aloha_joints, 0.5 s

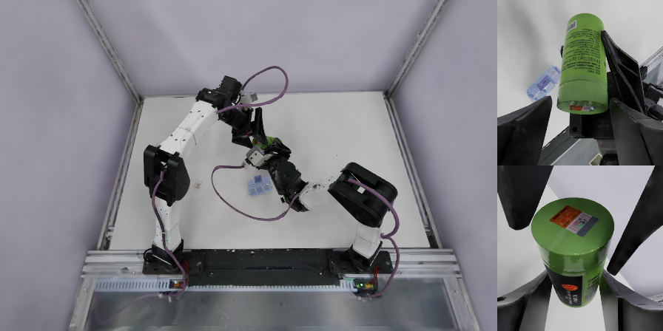R joints 50 105 40 65 31 -48, 377 -28 147, 94 33 -3, 24 -63 74, 49. L joints -25 118 113 -62 34 -21, 359 19 189, 6 -64 -77, -22 -76 62, 63. Camera -169 19 955, 50 4 -87, 0 -100 -4
[-0.440, 2.055, 1.977, -1.081, 0.591, -0.372, 0.73, 0.872, 1.840, 0.695, 1.127, 0.533, -0.836, 0.57]

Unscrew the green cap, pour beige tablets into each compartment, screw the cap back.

[-0.451, 2.060, 2.019, -1.092, 0.564, -0.282, 0.73, 0.872, 1.840, 0.695, 1.127, 0.533, -0.836, 0.08]
